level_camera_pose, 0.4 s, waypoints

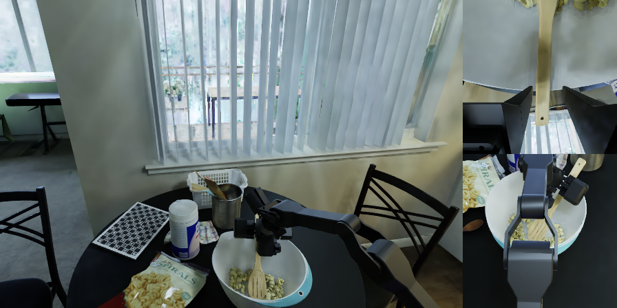R 104 639 760, -9 76 64, -100 -8 -5, 40. Camera 818, 1 41 91, 100 -2 0
R526660440491576564400492495040

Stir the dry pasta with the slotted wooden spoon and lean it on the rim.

R526654437491576565400493495064
